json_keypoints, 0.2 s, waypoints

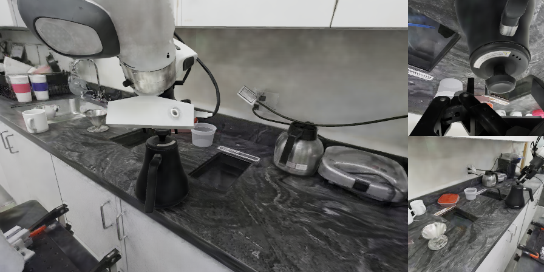R 355 -134 199, 47 34 -81, -61 80 -1, 70. Camera 16 -470 380, 79 49 -38, 55 -83 7
{"arm": {"points": [298.6, -175.0, 297.2, 381.9, -169.4, 199.9, 327.4, -97.8, 199.0]}}

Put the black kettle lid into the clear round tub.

{"arm": {"points": [308.3, -170.0, 289.6, 390.7, -164.0, 191.5, 335.3, -92.5, 191.0]}}
